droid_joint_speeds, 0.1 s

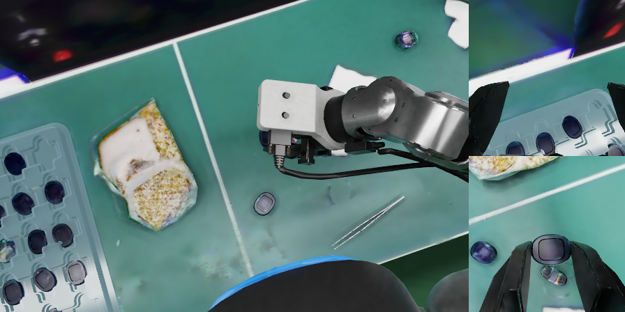R joints -44 -54 20 -37 50 73 27, 247 -63 70, 25 58 -78, 93 -37 2, 31. L joints -39 60 13 4 -19 66 -46, 359 279 108, 73 -30 -61, -36 -93 2, 82. Camera 114 28 661, 20 -7 -98, -32 -95 0

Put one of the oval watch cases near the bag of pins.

[-0.02, 0.03, 0.02, 0.00, 0.00, 0.01, -0.02, 0.75, 0.00, 0.00, 0.00, 0.00, 0.00, 0.00, 0.00, 0.00]
